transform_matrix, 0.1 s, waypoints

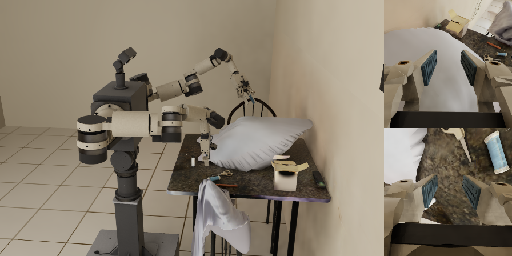R 417 -5 79, 4 37 -93, -6 -92 -38, 37. L 630 296 303, 42 -64 -65, -84 -55 0, 36. Camera 514 -1715 876, -10 93 -34, 99 10 0
right matrix: 0.997 -0.061 0.039 0.417 -0.071 -0.925 0.374 -0.005 0.013 -0.376 -0.926 0.079; gripper: 0.037
left matrix: 0.352 -0.838 0.417 0.630 -0.542 -0.546 -0.639 0.296 0.763 -0.001 -0.646 0.303; gripper: 0.036

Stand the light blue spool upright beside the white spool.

right matrix: 0.996 0.069 0.058 0.426 0.048 -0.951 0.306 -0.016 0.076 -0.302 -0.950 0.067; gripper: 0.038
left matrix: 0.353 -0.836 0.420 0.631 -0.539 -0.548 -0.640 0.296 0.765 -0.001 -0.644 0.302; gripper: 0.037
